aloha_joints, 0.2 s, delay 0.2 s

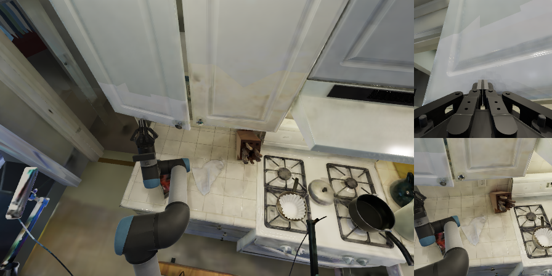R joints -164 -52 84 -254 -89 1, 647 324 467, 72 22 66, 29 -96 0, 1. Camera 155 -43 1186, 53 8 -84, 15 -99 0
[-2.870, -0.912, 1.474, -4.430, -1.553, 0.019, 0.01]

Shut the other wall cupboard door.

[-2.878, -0.906, 1.455, -4.404, -1.563, 0.011, 0.00]
